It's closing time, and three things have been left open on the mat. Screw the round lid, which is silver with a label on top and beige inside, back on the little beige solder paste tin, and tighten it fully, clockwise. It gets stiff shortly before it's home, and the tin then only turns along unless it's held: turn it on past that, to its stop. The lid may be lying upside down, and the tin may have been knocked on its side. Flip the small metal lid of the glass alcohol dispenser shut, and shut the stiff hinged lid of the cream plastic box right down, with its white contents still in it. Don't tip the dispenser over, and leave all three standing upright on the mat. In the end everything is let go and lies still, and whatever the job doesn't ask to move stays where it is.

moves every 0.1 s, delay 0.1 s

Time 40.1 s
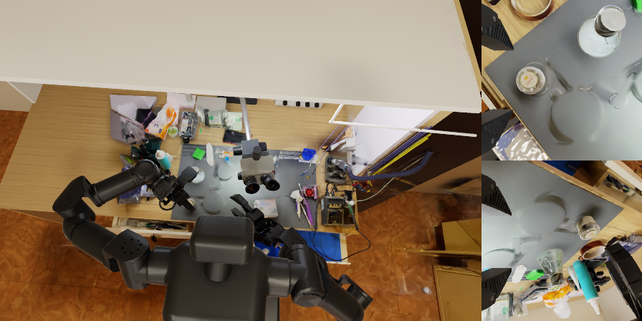C569 R493813322437550559494420560070e593762221 L441808319500600499574499433078e369732293

L498491500
L499497501
hold
hold
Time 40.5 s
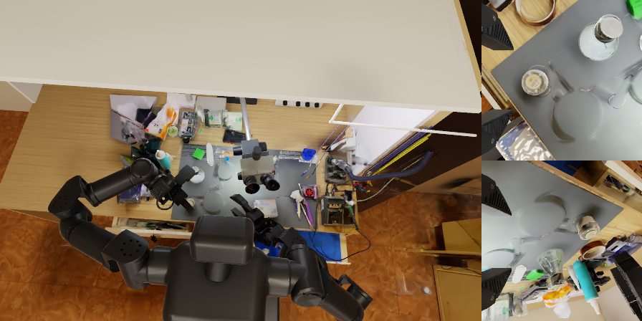C569 R493813322437550559494420560070e593762221 L440805318500600500574500433078e368730292

hold
hold
hold
hold
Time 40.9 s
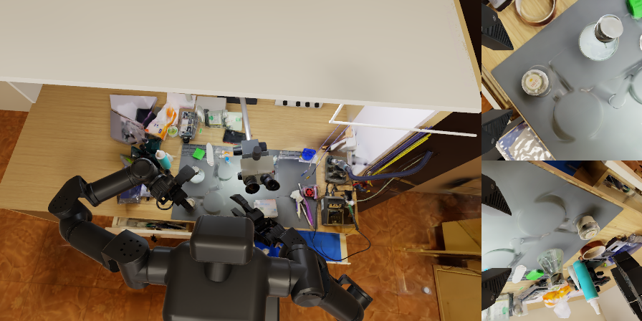C569 R493813322437550559494420560070e593762221 L440805318500600500574500433078e368730292

hold
hold
hold
hold
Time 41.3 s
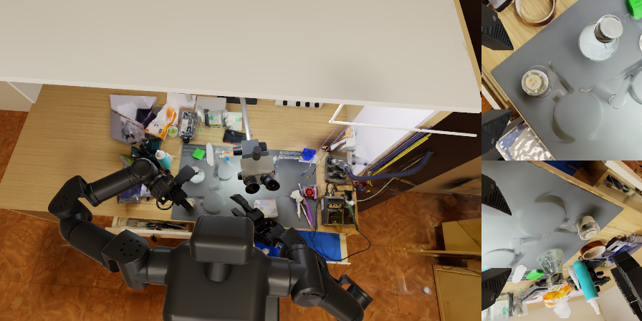C569 R493813322437550559494420560070e593762221 L440805319500600500574500433078e368730292

hold
hold
hold
hold
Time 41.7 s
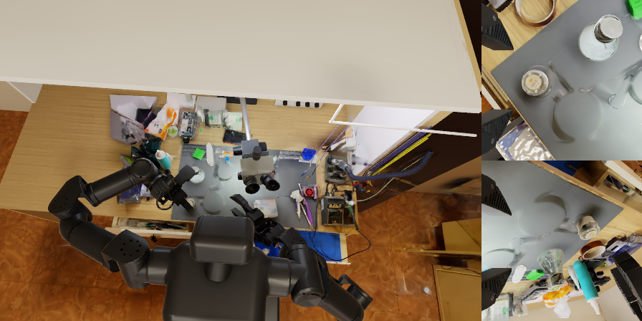C569 R493813322437550559494420560070e593762221 L440805319500600500574500433078e368730292

done
